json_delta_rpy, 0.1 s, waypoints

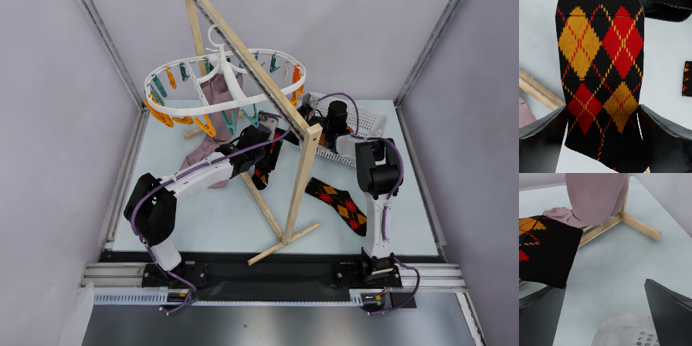R 504 -57 150, 25 97 -5, 97 -26 -2, 85. L 368 23 164, 70 -31 -64, -40 -91 -1, 74. Camera -185 19 967, 51 2 -86, 1 -100 -2

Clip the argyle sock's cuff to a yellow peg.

{"right": {"position": {"x": -12.1, "y": -22.1, "z": 3.4}, "rotation": {"roll": -0.2, "pitch": -0.3, "yaw": 0.1}}, "left": {"position": {"x": 0.5, "y": 0.4, "z": 2.3}, "rotation": {"roll": 0.0, "pitch": 0.0, "yaw": -0.5}, "grip": 0.40}}
